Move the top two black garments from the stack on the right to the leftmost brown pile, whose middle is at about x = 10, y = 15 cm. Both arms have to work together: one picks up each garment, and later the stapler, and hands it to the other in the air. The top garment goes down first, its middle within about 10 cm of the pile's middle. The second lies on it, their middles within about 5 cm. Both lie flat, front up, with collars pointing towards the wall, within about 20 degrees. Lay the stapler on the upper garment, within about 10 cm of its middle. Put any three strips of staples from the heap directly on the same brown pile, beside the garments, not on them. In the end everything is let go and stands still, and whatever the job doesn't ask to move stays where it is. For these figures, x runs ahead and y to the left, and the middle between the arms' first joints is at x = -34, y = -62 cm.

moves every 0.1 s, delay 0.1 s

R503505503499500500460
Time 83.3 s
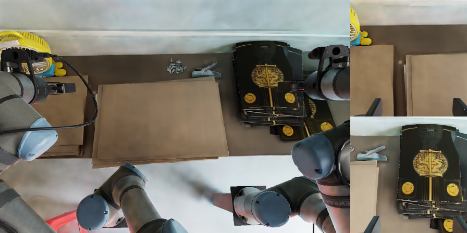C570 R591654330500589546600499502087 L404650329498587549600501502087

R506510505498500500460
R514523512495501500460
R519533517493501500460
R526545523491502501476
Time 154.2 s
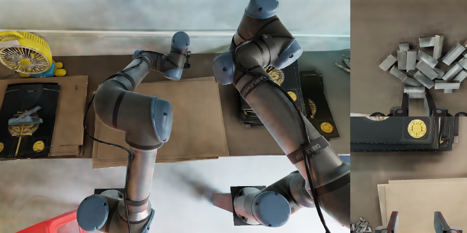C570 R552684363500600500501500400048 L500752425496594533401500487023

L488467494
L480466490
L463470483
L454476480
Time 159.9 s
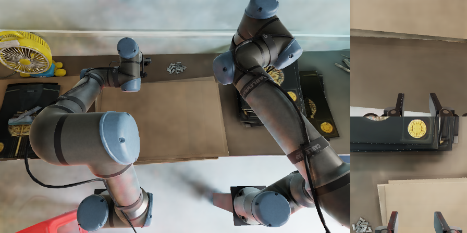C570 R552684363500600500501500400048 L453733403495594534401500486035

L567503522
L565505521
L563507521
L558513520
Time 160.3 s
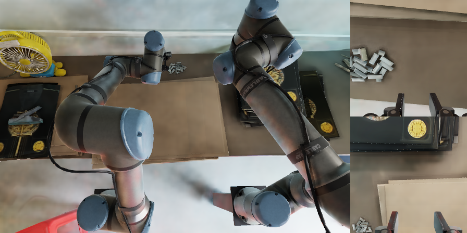C570 R552684363500600500501500400048 L477735411495594534401500486035

L554517519
L545520516
L539520514
L526515509
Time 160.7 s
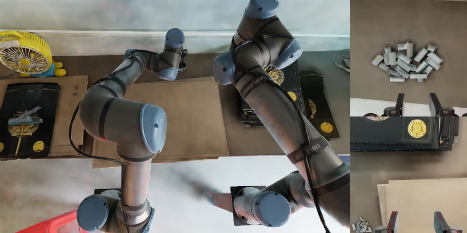C570 R552684363500600500501500400048 L495740418495594534401500486035

L518511506
L507505502
L504502501
hold
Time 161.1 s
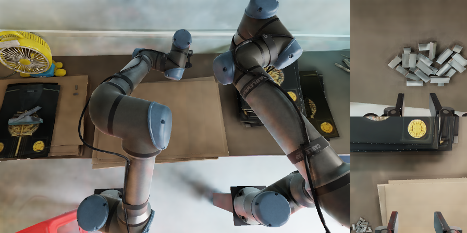C570 R552684363500600500501500400048 L501744420495594534401500486035

hold
L501503502
L501507504500501500500
L500513506
L500516507
L500515505
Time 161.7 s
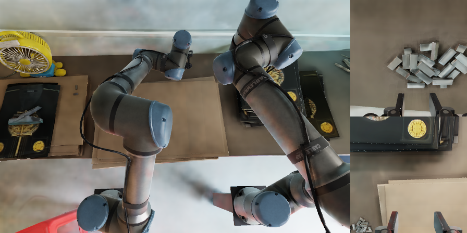C570 R552684363500600500501500400048 L501747421496594533401500487035

L500513503500501500500
L500509501
L500509501
L500506500
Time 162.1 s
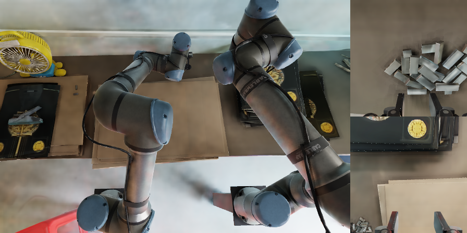C570 R552684363500600500501500400048 L501751422496594534401500488035

L500505500
hold
L500502500
hold
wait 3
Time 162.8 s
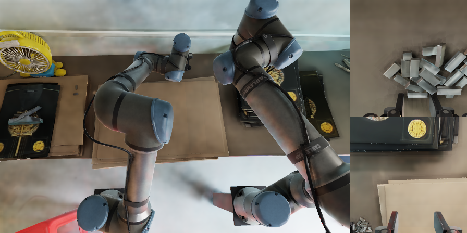C570 R552684363500600500501500400048 L501753423496594534401500488035

hold
L500500500500500500465
L500500500500500500465
L500500500500500500467
L500500500500500500476
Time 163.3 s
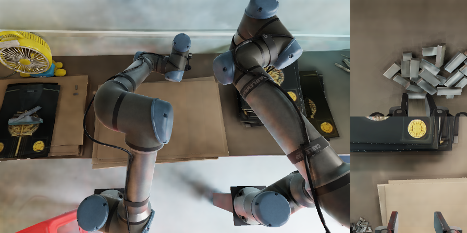C570 R552684363500600500501500400048 L501753423496594533401500488024

L500500500500500500476
L500500500500500500476
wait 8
L500497500
L500495500
L497485499
L496476498
L487467494
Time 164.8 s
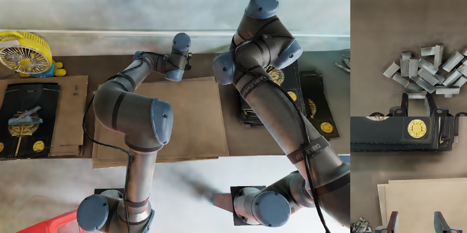C570 R552684363500600500501500400048 L501750422496594533401500488024

L479466489
L463470482
L453476478
L441485474
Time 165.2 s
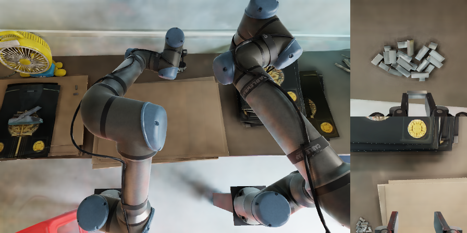C570 R552684363500600500501500400048 L491740418496594533401500488024

L437489474
L433494472501499500490
L432494472
L432495472
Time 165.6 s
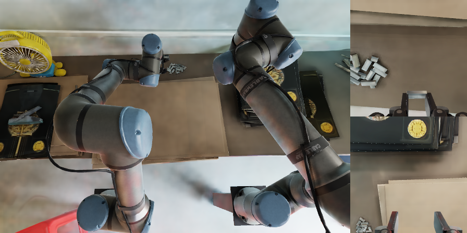C570 R552684363500600500501500400048 L469737407496594533401500487024

L432494472
L432495472
L431495472
L432496472
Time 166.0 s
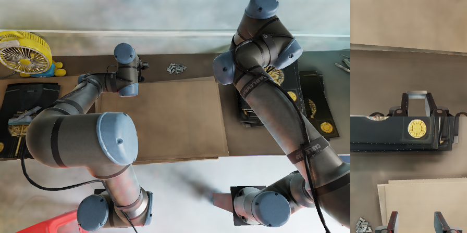C570 R552684363500600500501500400048 L444736397496594534401500487024

L432496472
L432495472500499500490
L432495472
L432495472
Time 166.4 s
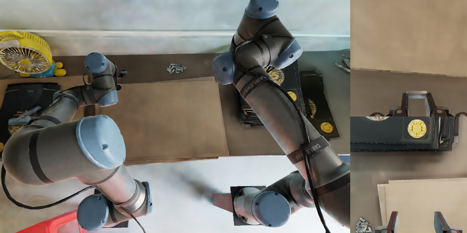C570 R552684363500600500501500400048 L419735386495594534401500486024

L432496471
L432496472
L433497472
L436500474
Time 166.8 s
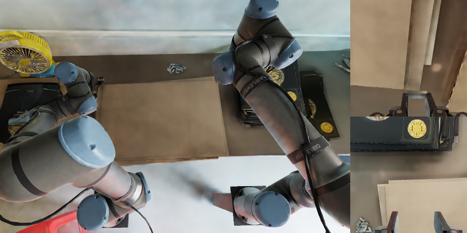C570 R552684363500600500501500400048 L394734376495594534401500486024

L439504475
L449512479
L457518482500499500490
L470524488
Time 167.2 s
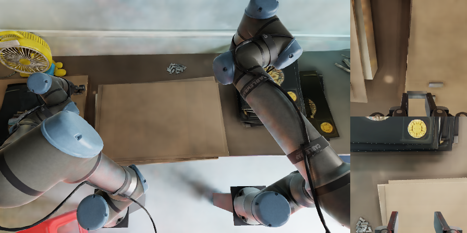C570 R552684363500600500501500400048 L374736367495594534401500486024

L477525492
L488522496
L493517498
L498510499
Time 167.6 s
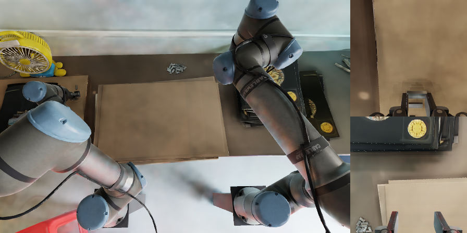C570 R552684363500600500501500400048 L366745364495594534401500485024

L499506500
hold
hold
hold
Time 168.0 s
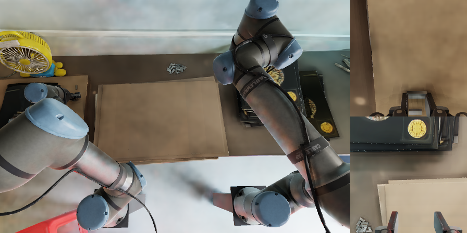C570 R552684363500600500501500400048 L365747364495594534401500485024

hold
L500499500500500500514
L500499500500500500514
L500495499500500500514
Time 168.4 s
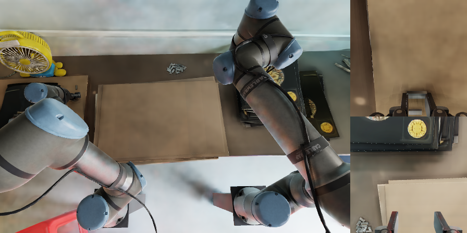C570 R552684363500600500501500400048 L365747364495594533401500485027

L500491499500500500507
L502479498
L503470497
L509459493
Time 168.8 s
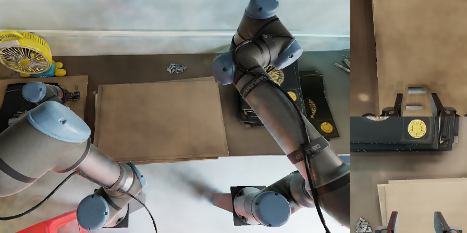C570 R552684363500600500501500400048 L366743363495594533401500485038

L513456490
L521454484
L525456479
L527460477
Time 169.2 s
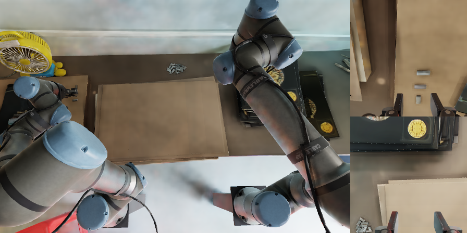C570 R552684363500600500501500400048 L371727359495594534401500485038

L525464478
L518476485
L512484490
L505494496
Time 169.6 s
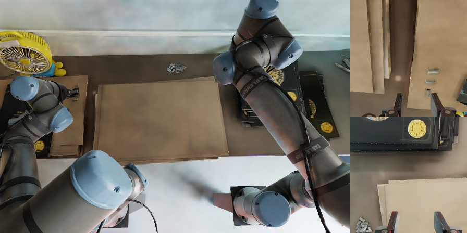C570 R552684363500600500501500400048 L380715352495594534401500485038

L502497497
hold
hold
hold
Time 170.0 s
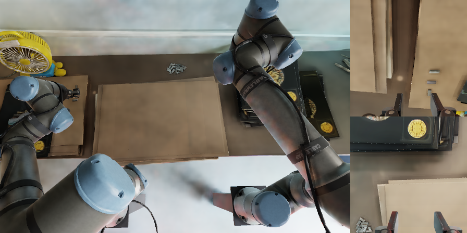C570 R552684363500600500501500400048 L381714352495594534401500485038

hold
hold
hold
hold
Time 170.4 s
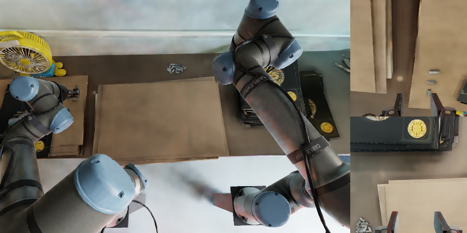C570 R552684363500600500501500400048 L381714351495594534401500485038

hold
hold
hold
hold
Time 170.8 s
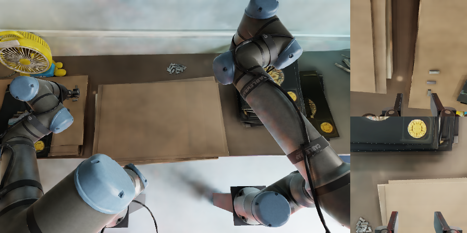C570 R552684363500600500501500400048 L381714351495594533401500485038

hold
hold
hold
hold
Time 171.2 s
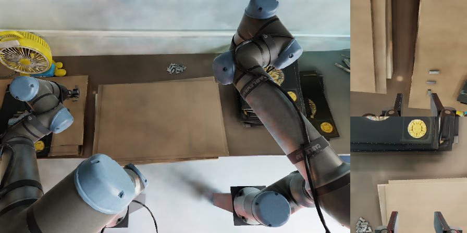C570 R552684363500600500501500400048 L381714351495594533401500485038

done
